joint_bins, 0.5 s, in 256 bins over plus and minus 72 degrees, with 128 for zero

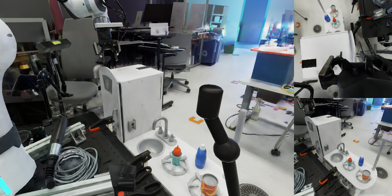R joints 49 39 -2 -78 -14 99 -35, 489 434 468, -1 -38 -93, -100 6 -1, 70. Camera 126 -460 677, 51 75 -42, 83 -56 0

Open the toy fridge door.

129 132 129 122 126 135 130 204
